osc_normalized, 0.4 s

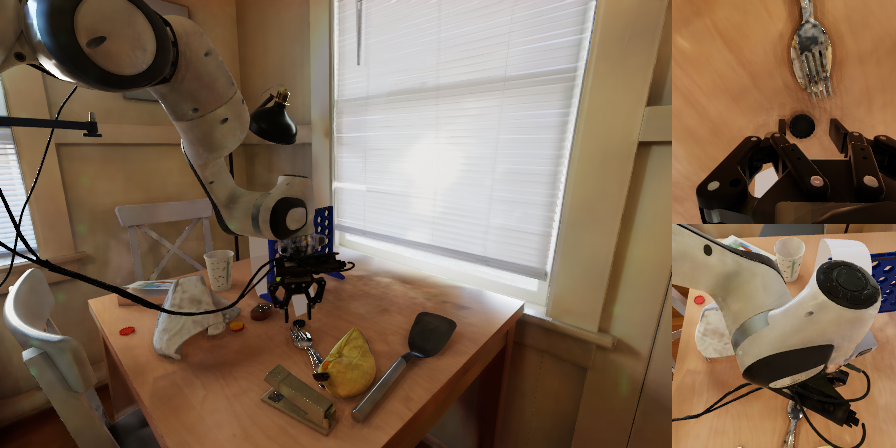R 635 81 26, -1 0 -100, -86 50 1, 52. Camera 174 -503 434, 70 68 -23, 70 -71 0

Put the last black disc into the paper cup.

[-0.001, -0.001, -0.019, 0.000, 0.000, 0.000, -0.18]
